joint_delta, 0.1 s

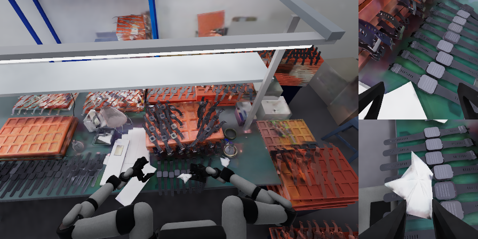R joints -14 67 -39 -129 21 19 -41, 362 -51 101, 8 76 -65, 99 -11 -1, 30. L joints -23 81 -46 -113 43 -4 -33, 420 200 125, 39 -73 -56, -88 -47 1, 88. Camera -47 31 1179, 63 -3 -78, -6 -100 -1

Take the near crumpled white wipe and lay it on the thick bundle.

R493481496500491507496497 L500499495488484491488502
